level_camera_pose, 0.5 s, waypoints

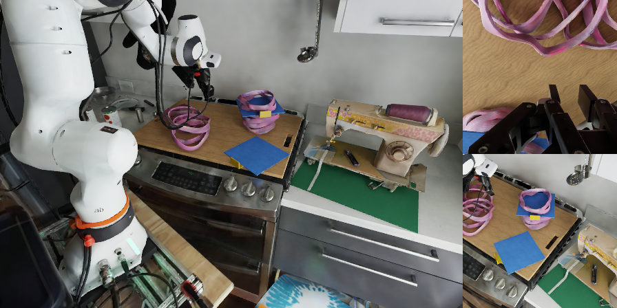R -114 424 1024, 11 96 27, -50 -18 84, 28. Camera 646, -1 59 81, 100 2 0
R472606506511596527450482584028

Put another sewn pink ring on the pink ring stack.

R448610505495593537443467575028
